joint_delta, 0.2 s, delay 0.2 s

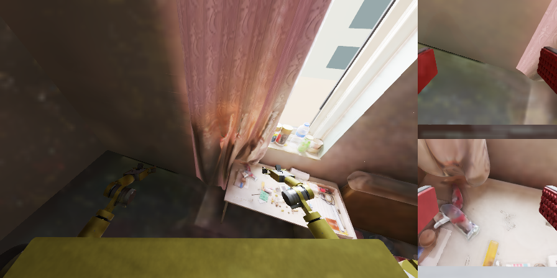R joints -101 91 -104 102 -19 -44 -158, 572 -419 189, 76 0 -65, -2 -100 -2, 83. L joints -80 -91 106 -101 19 44 -22, 575 408 188, 76 -2 -65, 0 -100 2, 83. Torso joints 402. Base. Camera 58 0 973, 71 0 -70, 0 -100 1

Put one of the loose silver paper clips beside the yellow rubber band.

R548631509466298314685486 B500500500
